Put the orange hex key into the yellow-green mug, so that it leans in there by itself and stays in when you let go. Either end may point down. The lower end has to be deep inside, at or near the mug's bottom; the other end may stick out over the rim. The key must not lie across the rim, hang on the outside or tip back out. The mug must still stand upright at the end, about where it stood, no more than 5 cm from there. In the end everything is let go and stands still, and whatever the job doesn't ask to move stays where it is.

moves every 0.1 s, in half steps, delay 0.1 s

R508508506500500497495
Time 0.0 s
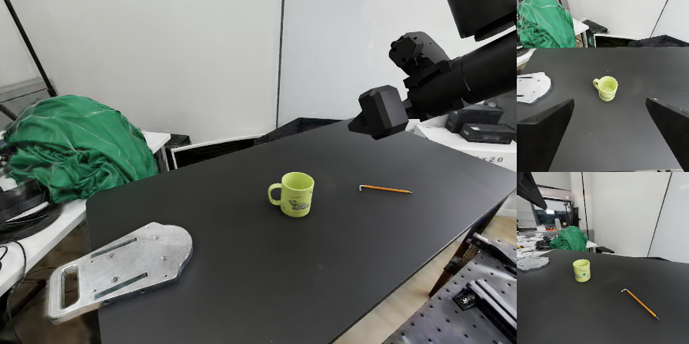C534 R546543350460562567585499552086

R515514513499500493495
R518518516497500491500
R517518514497500491500
R513512510
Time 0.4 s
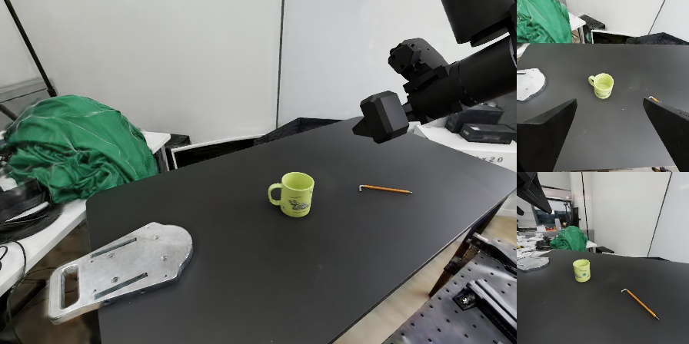C534 R549546352463565567585496552080

R513512510500500494495
R517516511499500493495
R520518514499500493500
R521516516499500493500
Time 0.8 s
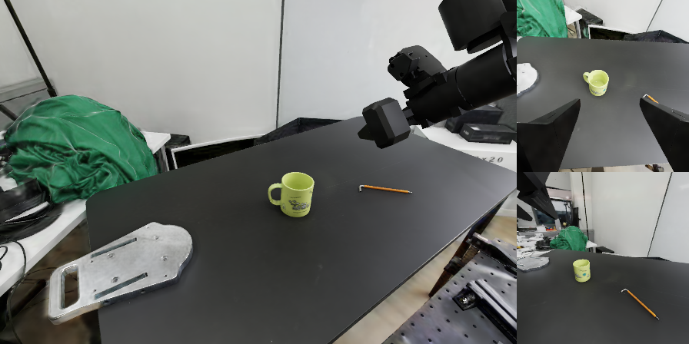C534 R552549354466567566585492552073

R518518516497498491500
R518518516497498491500
R518516516499500493500
R517514514499500493500
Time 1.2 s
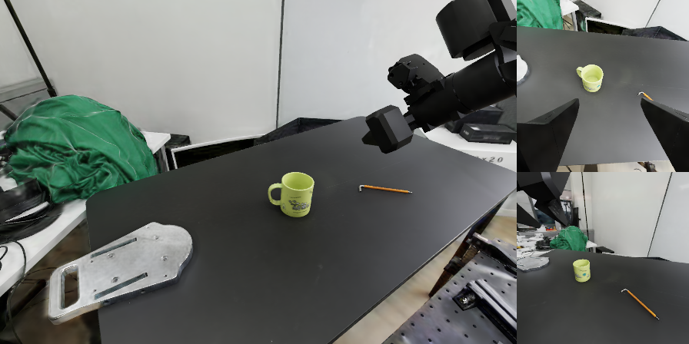C534 R556552357469570565584489553074

R517514514497500494494
R517514514497498494494
R520514514497498494500
R520516514499498493500
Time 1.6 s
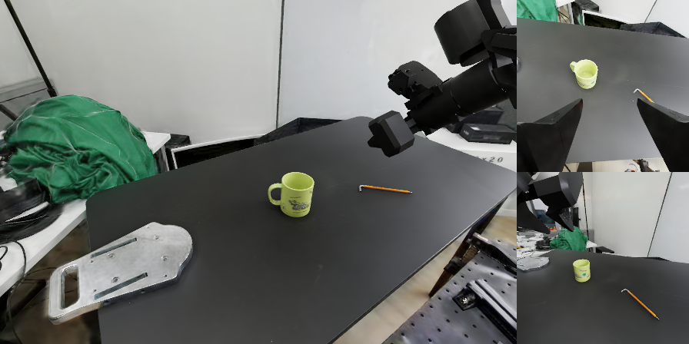C534 R559555360471572563583486553067

R520516514499500493500
R518516516497500494500
R520518517497498494500
R517514514497498494500
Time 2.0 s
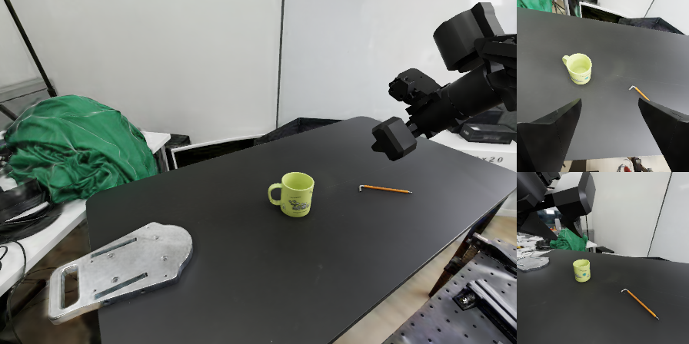C534 R563559363474574562583484554068

R517514511497498494493
R517514514497498494493
R521516516497498494500
R520514517497498494500
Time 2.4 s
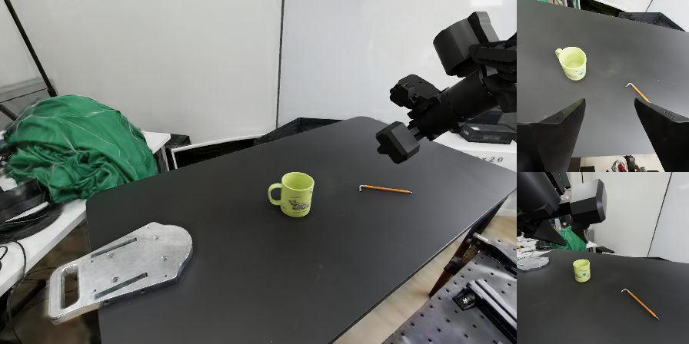C534 R567562366476577560581482556060

R518516516496498496500
R518514516497498494500
R520516514497498494500
R518514513
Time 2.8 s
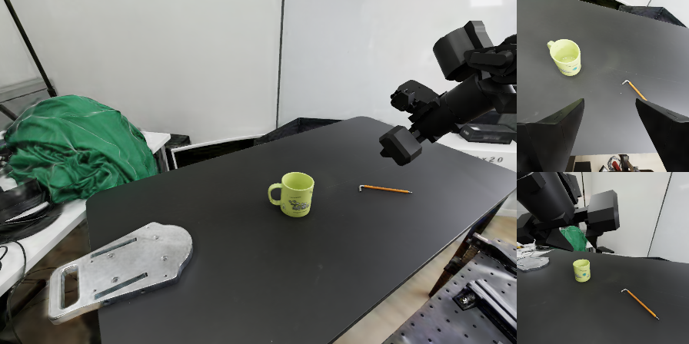C534 R571565369478579557580480557062

R517512514499498496493
R518514516499496496493
R521516516496496496500
R518516516496496496500
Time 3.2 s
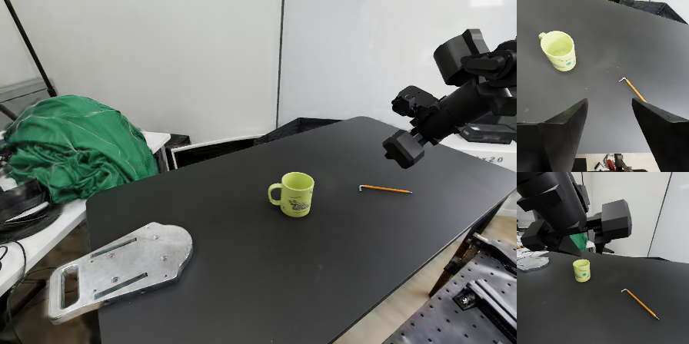C534 R575569371480581556578479559054

R518514516
R520516514497498497500
R520516517496496496500
R517514514496496496500
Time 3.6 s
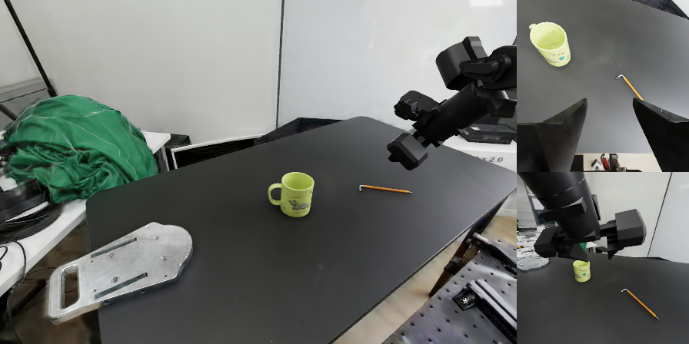C534 R579572374480582553577479561055

R515514513497496497493
R518516513497498497493
R518516516497496497500
R520516517497496497500
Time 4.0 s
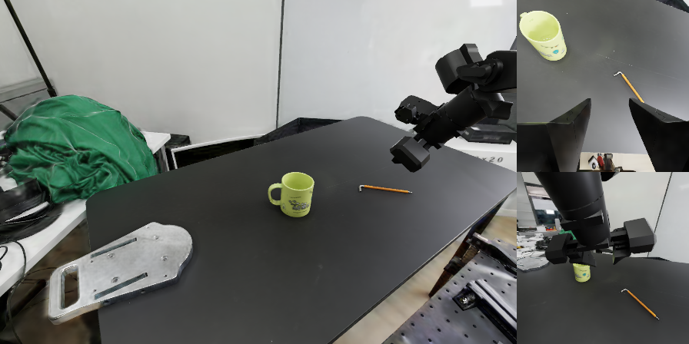C534 R582575377481584550574479563047

R518514516497496497500
R518516516497496497500
R518516516497496497500
R518514513497496497500
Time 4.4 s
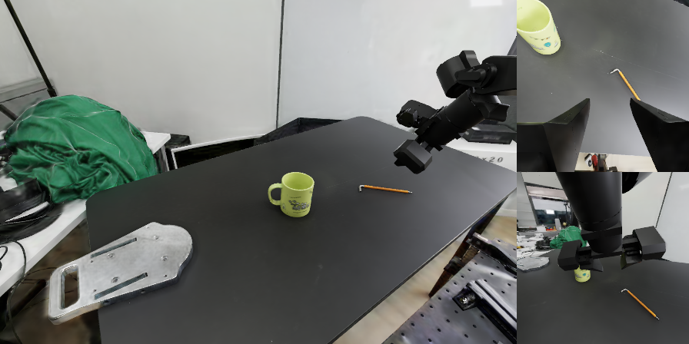C534 R586579380481586548572479566048

R515514513497496497493
R517516514497494497493
R518518516497494497500
R520516517
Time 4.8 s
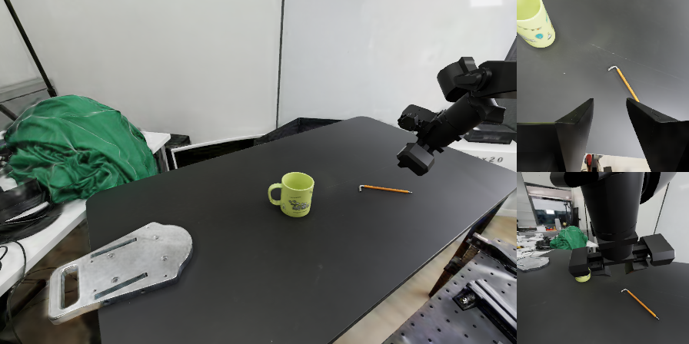C534 R590582383481587546570479569040

R518516516497496500500
R518516516496494499500
R518516516497494497500
R515512513
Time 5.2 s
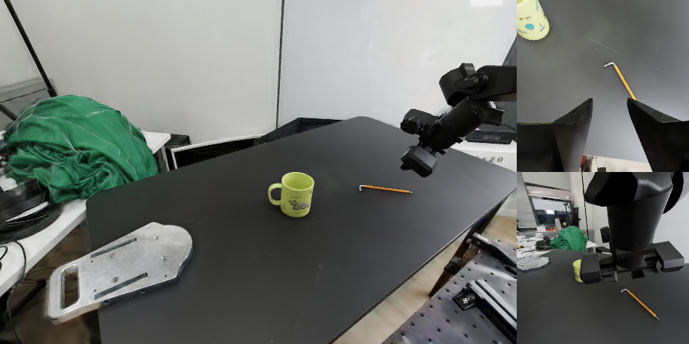C534 R593586386481588543567480571041

R515516513499496499493
R518516516497494500493
R518518516496494499500
R518516516497494497500
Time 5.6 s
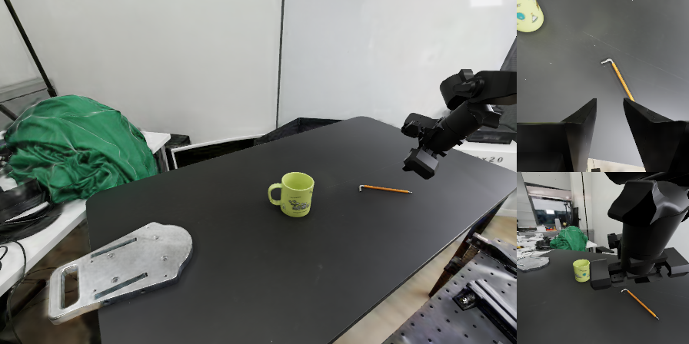C534 R597589388480589541565481574033

R518518516499494499500
R517518514497494500500
R518518516497494500500
R514514514
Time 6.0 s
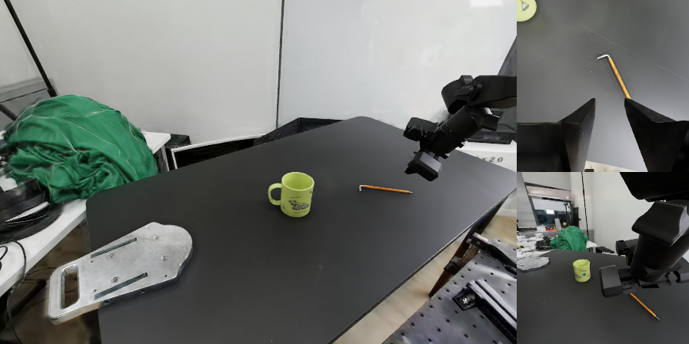C534 R600593391479590538562482577035

R515514513499494499500
R517516514499494499500
R517520514497492500500
R517520514497492500500
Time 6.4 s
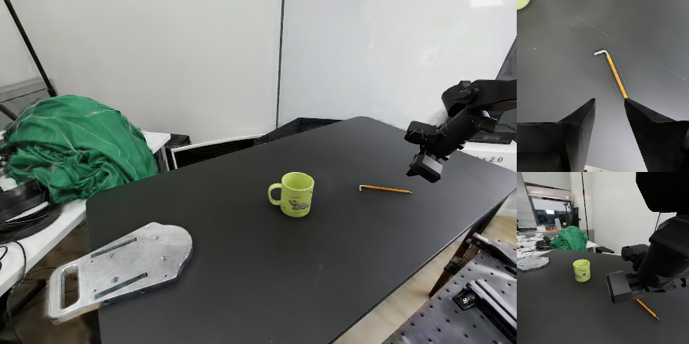C534 R603596394478591536558483579035

R518518516497494500500
R517518517499494499500
R518516516500494500500
R514516511
